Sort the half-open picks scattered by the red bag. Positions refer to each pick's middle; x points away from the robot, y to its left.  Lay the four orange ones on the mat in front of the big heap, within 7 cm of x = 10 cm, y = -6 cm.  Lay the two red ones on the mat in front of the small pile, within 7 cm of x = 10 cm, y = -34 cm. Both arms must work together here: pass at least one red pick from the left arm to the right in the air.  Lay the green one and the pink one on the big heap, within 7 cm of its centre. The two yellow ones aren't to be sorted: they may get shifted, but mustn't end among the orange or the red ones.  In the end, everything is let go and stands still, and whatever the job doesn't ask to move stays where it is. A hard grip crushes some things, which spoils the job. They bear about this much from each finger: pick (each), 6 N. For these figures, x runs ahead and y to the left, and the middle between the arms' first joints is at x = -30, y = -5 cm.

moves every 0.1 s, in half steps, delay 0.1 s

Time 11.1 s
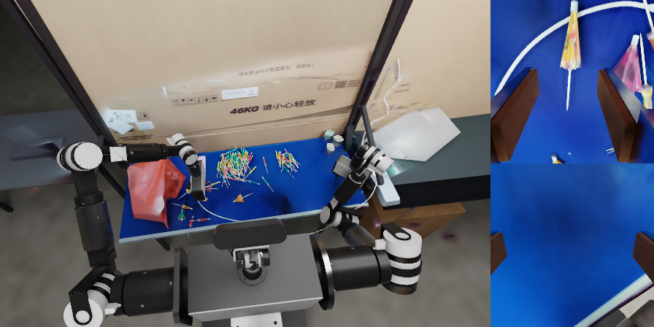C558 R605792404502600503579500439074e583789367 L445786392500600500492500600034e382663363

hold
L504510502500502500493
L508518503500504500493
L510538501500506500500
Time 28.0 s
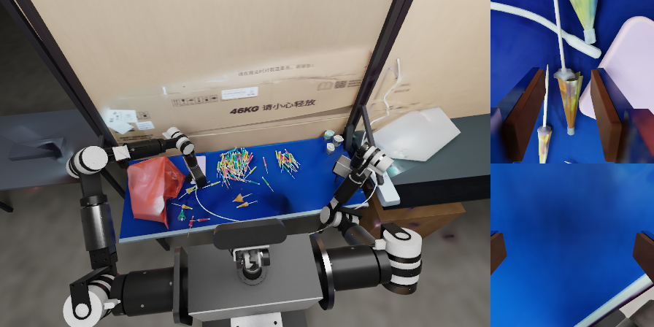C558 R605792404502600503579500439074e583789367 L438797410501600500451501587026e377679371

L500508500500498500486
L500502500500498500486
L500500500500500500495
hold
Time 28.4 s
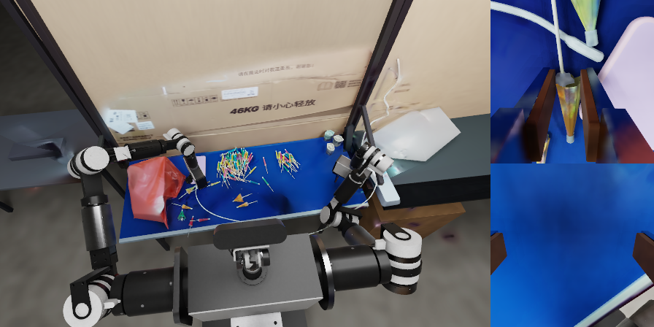C558 R605792404502600503579500439074e583789367 L438799410500600500451501587014e377680371

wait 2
L500488500
L500476500
L500452500
L500434500
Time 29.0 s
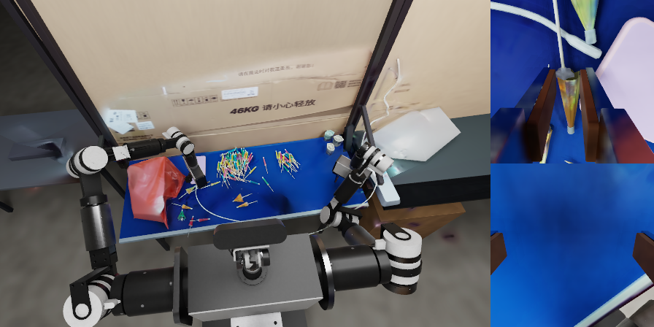C558 R605792404502600503579500439074e583789367 L438795410500600499451501587013e377678371

L500446502
L502464502
L502484502
L500496502
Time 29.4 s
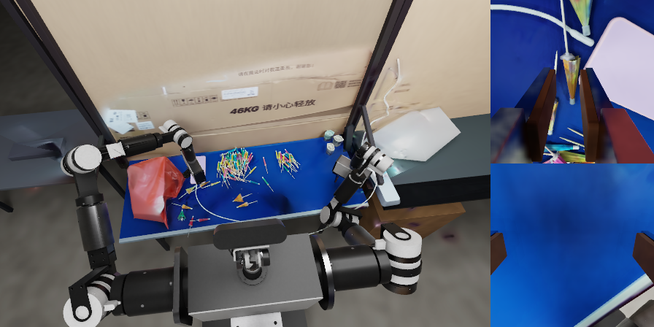C558 R605792404502600503579500439074e583789367 L438785410500600499451501587013e375673368

hold
hold
L500508500500500500511
L500518500500500500511
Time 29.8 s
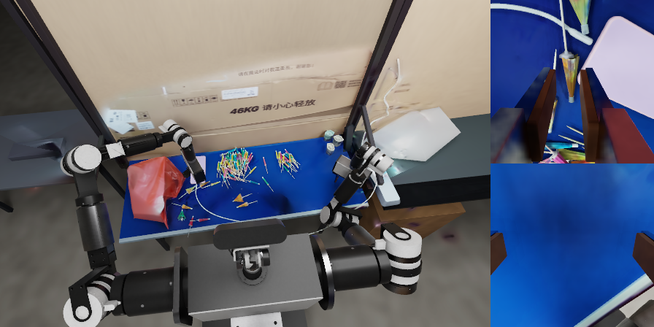C558 R605792404502600503579500439074e583789367 L439785410501600500451501587017e376673368

L500538498
L500554498
L498548498
L498538498
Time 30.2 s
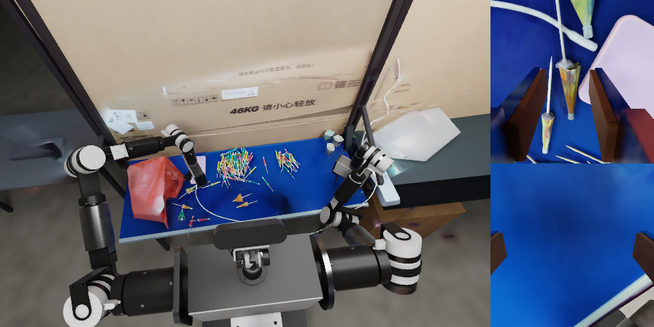C558 R605792404502600503579500439074e583789367 L439793410501600500451501587024e376677370

L500526500
L500518500
L500510500500500500487
L500504500500500500487
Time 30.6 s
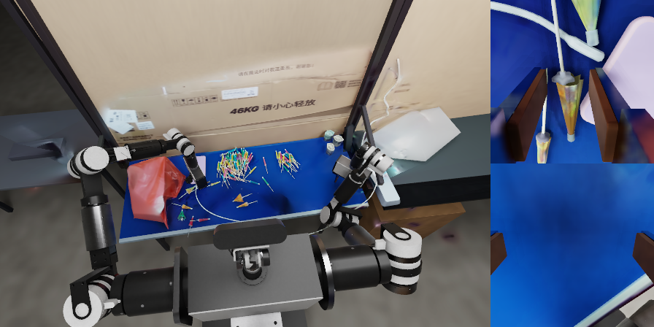C558 R605792404502600503579500439074e583789367 L439799410501600499451501587017e377680371

L500500500500500500495
hold
hold
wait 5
L500500500500500500507
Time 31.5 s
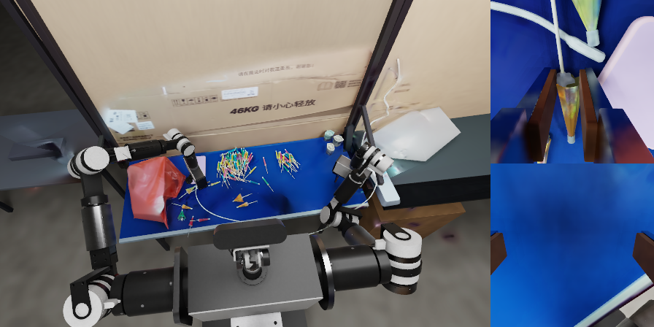C558 R605792404502600503579500439074e583789367 L439799410501600499451501587013e377680371

L500500500500500500507
hold
hold
hold
